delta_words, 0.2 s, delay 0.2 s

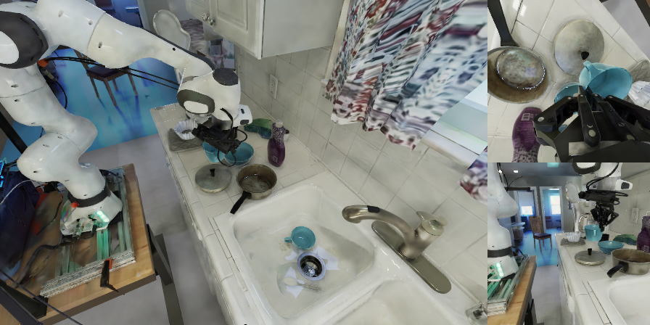R -73 579 698, -8 96 27, -85 -20 48, 4. Camera 739, 0 68 73, 100 0 0

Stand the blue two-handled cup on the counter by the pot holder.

R left 47 down 12 away 49 tipnear 2 ccw 2 close 3
